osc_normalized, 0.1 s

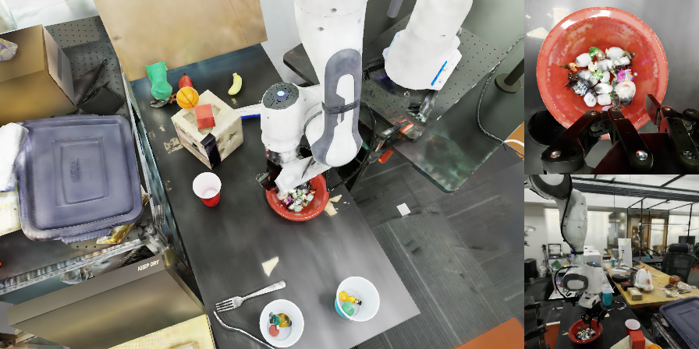R 443 -29 75, 2 10 -99, 98 -19 0, 37. Camera 766 242 945, -31 -34 -89, -74 68 0

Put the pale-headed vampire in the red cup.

[0.000, 0.000, 0.000, 0.000, 0.000, 0.000, 0.17]
